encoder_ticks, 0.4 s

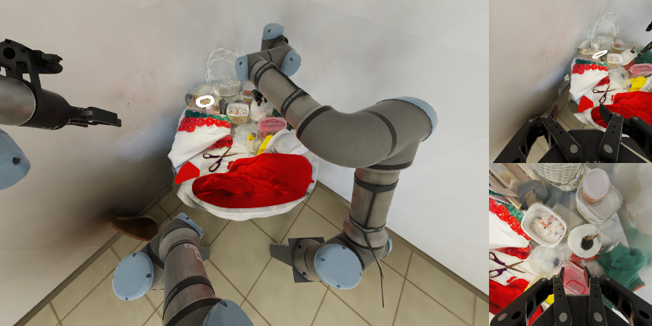R joints -67 -127 -60 -83 90 -10, 739 -138 188, 0 0 -100, 54 -84 0, 44. L joints -45 -54 -109 -85 69 42, 380 365 430, 50 -1 -86, -1 -100 0, 87. Camera 78 -5 762, 46 -4 -89, -3 -100 3
1283,601,1364,1104,3071,1935,44,1540,1439,803,1080,2833,2524,87

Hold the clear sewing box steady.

1276,777,1029,1263,3072,2260,44,1540,1439,803,1080,2833,2524,87
